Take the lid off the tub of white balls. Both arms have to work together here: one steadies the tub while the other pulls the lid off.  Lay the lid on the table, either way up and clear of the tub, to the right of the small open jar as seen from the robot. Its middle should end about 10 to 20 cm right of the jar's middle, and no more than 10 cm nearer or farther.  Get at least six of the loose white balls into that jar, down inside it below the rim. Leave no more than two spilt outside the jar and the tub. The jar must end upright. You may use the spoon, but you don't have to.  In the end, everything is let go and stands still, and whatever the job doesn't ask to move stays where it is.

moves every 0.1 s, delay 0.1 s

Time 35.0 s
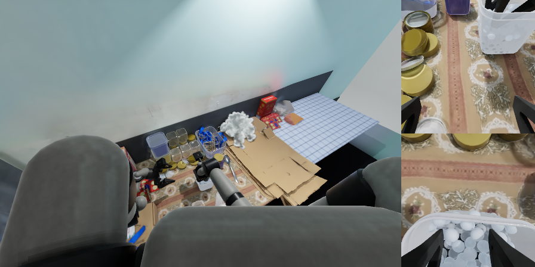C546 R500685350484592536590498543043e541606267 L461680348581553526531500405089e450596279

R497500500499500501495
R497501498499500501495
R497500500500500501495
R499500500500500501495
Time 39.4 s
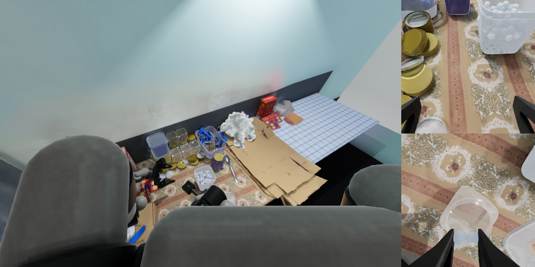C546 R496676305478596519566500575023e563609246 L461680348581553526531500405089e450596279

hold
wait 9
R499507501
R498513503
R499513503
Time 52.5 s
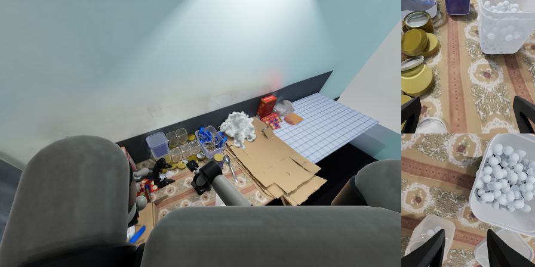C546 R499670327485597522579499561040e552609257 L461680348581553526531500405089e450596279

R499496531498507501500
R499497527499506500500
R500498523499505500500
R499498517499504500500
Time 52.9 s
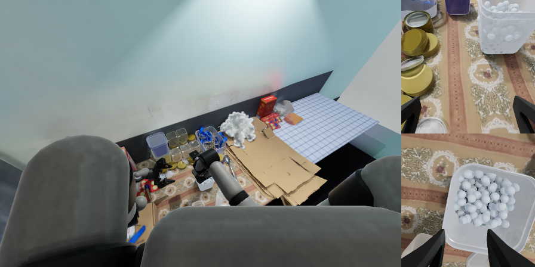C546 R500670339488597520585500552040e545606265 L461680348581553526531500405089e450596279

R500501515
R499504512501502500500
R500505509
R500504507500502500500
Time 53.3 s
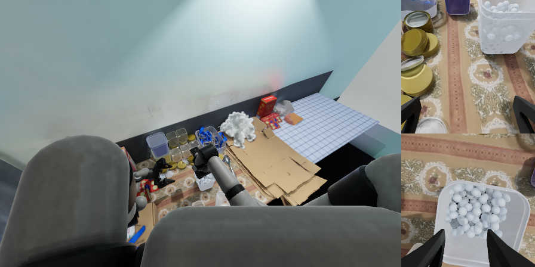C546 R500671344489597520587500549040e542604269 L461680348581553526531500405089e450596279

R500503507
R500504505
R499506503
R500506501
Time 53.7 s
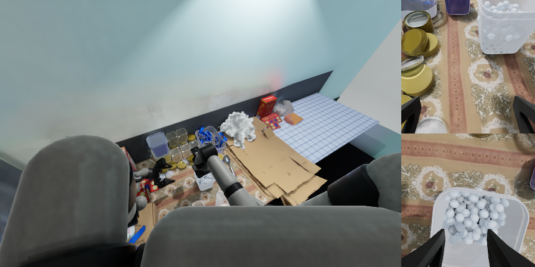C546 R500673345489597520588500548040e541604270 L461680348581553526531500405089e450596279

R500503501
R500500502
hold
hold
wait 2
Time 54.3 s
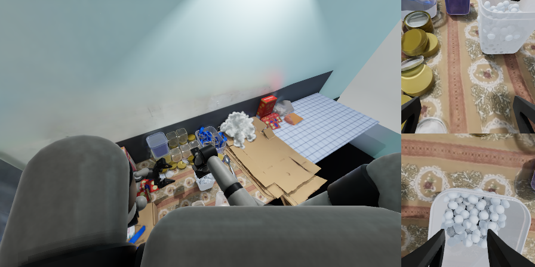C546 R500674345489597521588500548040e541604271 L461680348581553526531500405089e450596279

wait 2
R499511501
R499520502
R500524500
R499521500
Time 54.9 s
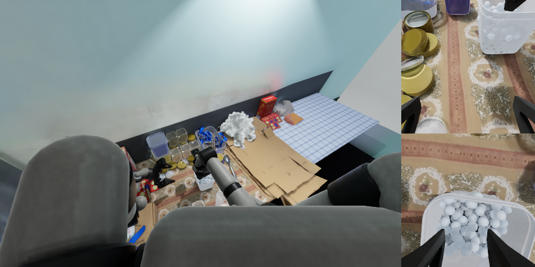C546 R501680346490597521588499548040e541603272 L461680348581553526531500405089e450596279

R498514501
R498509501
R498505501
R500503501
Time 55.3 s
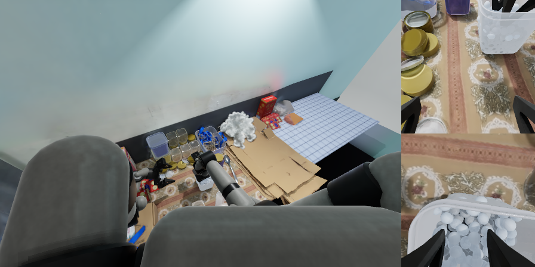C546 R500685346490597521588499548040e540603273 L461680348581553526531500405089e450596279

R500502500500500500495
R500501500500500500495
R499500500500500500495
R499500500500500500495
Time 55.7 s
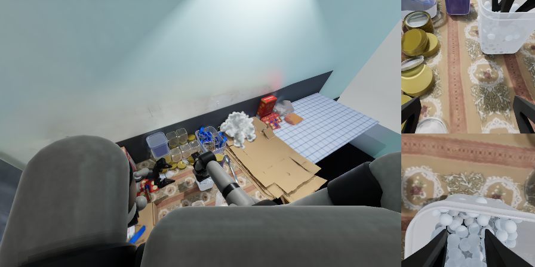C546 R500685346490597521588499548035e540602273 L461680348581553526531500405089e450596279

R499500500500500500495
R500501500499500500495
R500501500499500500495
R500501500500500500495
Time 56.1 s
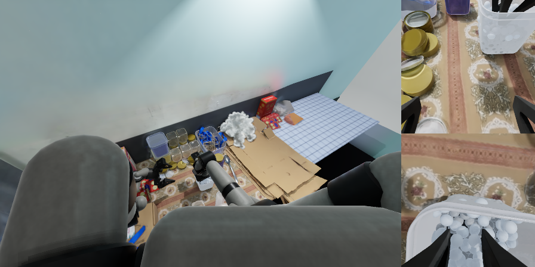C546 R500685346490597521588499548028e539602273 L461680348581553526531500405089e450596279

R499500500500500500495
R500501498500500500495
R500501499500500500495
R500501499500500500495
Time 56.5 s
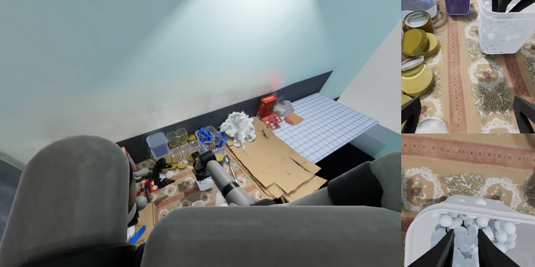C546 R500685347490597521588499548022e539602274 L461680348581553526531500405089e450596279

R500502499500500500495
R501502499500500500495
R500488499500500500509
R500475499
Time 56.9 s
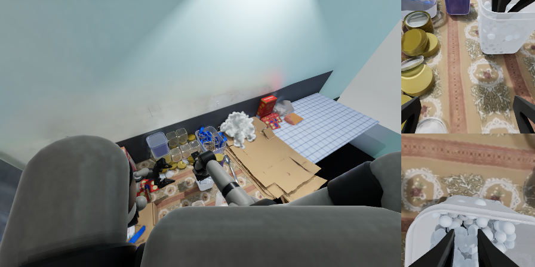C546 R500684347490597521588499548022e540602273 L461680348581553526531500405089e450596279

R499466498
R500467492499499501500
R499481476499495501500
R499493465500492501500
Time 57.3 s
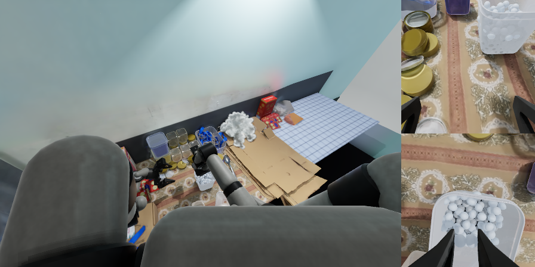C546 R500670346489597522587499549022e542604270 L461680348581553526531500405089e450596279

R500504466499493501500
R502508465499494500500
R499503464500492501500
R497502459500491502500
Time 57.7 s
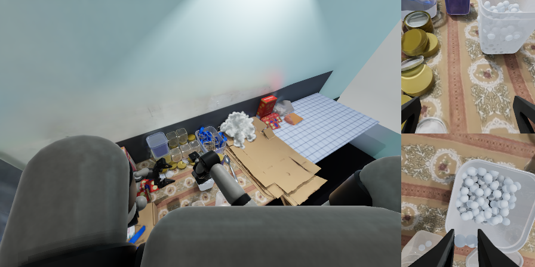C546 R499669334486596523582498557022e549607262 L461680348581553526531500405089e450596279

R501506457499491501500
R500506457500491501500
R498504459500491501500
R499504464500492501500
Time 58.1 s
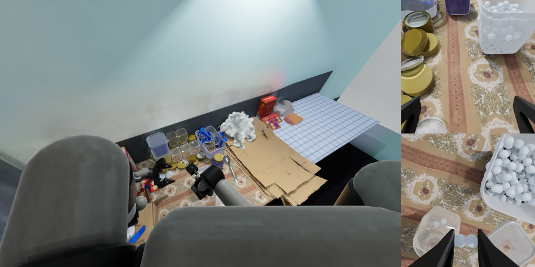C546 R498669319482596522574499567022e557609253 L461680348581553526531500405089e450596279

R500504471500493501500
R500503476500494501500
R499502483500496501500
R498507490
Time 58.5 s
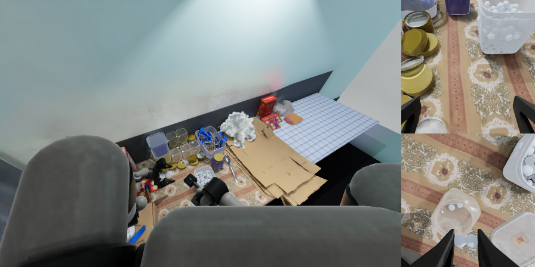C546 R498670309479596520568499573022e563609247 L461680348581553526531500405089e450596279

R497510494
R497511495500499500500
R498510495
R498508498501499500500
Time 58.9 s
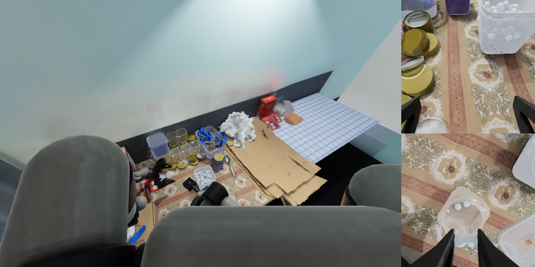C546 R497673306478596520567500574022e563609246 L461680348581553526531500405089e450596279

R498507499
R498508499
R498508500
R499505500
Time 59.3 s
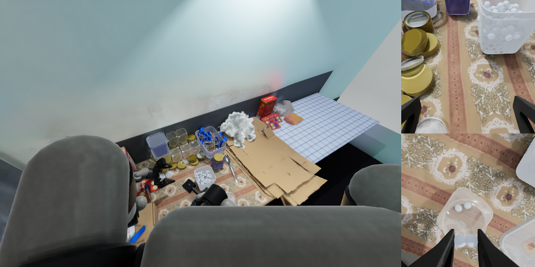C546 R497675306478596520566500575022e563609246 L461680348581553526531500405089e450596279

R498502501
hold
hold
hold
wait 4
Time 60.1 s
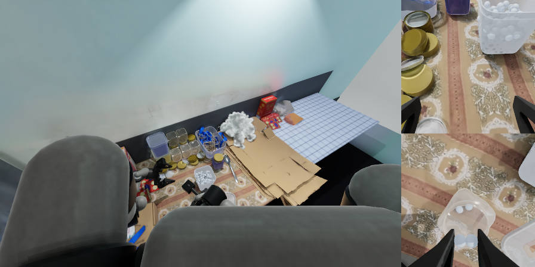C546 R496676306478595520566500575022e563609246 L461680348581553526531500405089e450596279

hold
R500506501
R498512502
R498513501
R498510501
R498505501499500500514
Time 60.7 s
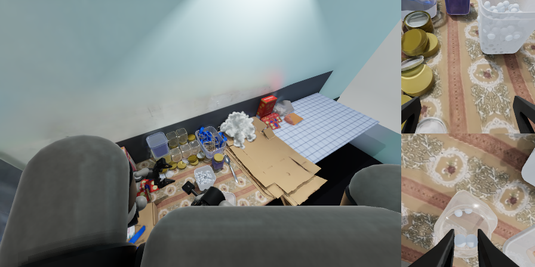C546 R495680306478595520566499575022e562609246 L461680348581553526531500405089e450596279

R499502500499500500506
hold
hold
hold
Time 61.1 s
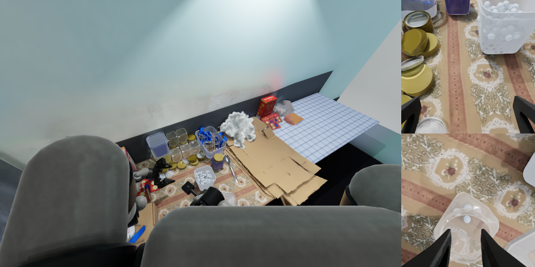C546 R495681307478595520566499575028e561609247 L461680348581553526531500405089e450596279

hold
hold
R503489498
R505477496
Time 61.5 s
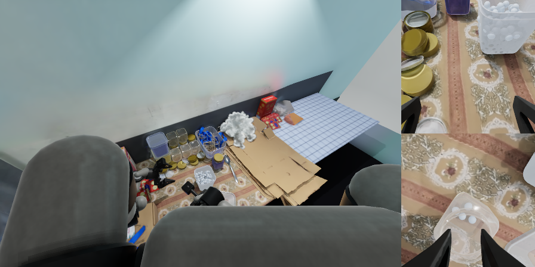C546 R496680307479596520567499574028e561609247 L461680348581553526531500405089e450596279

R503471504500501500495
R503474509498502499495
R503484524498505499500
R499490537498507499500
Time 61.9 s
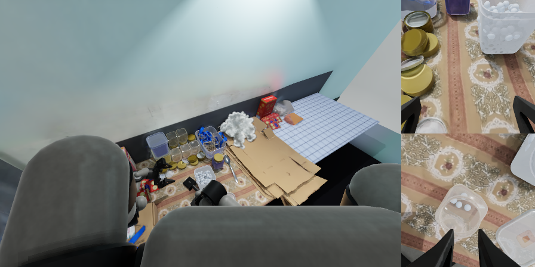C546 R498671308481596518568500573023e561609248 L461680348581553526531500405089e450596279

R500496537498507498500
R498497533497507499500
R498498534496507499500
R500498536497507498500
